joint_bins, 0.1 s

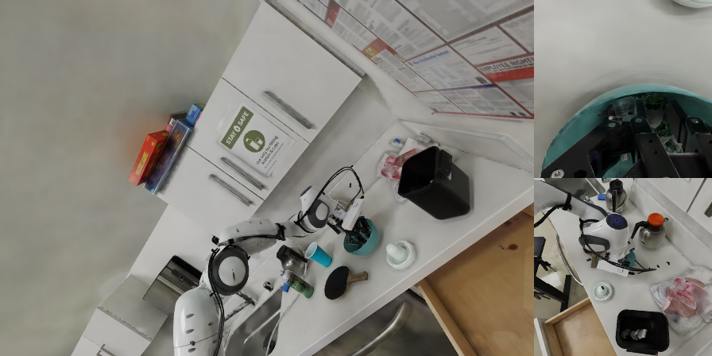R joints -2 47 -2 -84 2 129 -76, 708 -45 36, -3 0 -100, -94 34 3, 26. Camera 108 -664 597, 66 75 -7, 40 -43 -81

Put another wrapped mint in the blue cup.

128 128 128 128 128 128 128 77
